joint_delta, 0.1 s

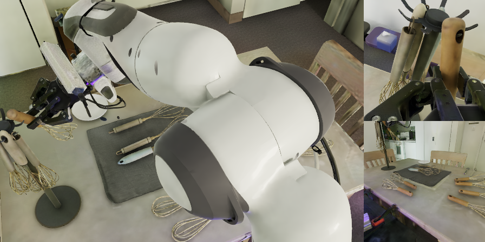R joints 29 14 -17 -108 72 107 46, 559 356 366, -12 88 -45, 94 24 22, 23. Camera -28 204 958, 59 -24 -77, -37 -93 0

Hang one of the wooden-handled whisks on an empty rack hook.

R499503500503499494499477
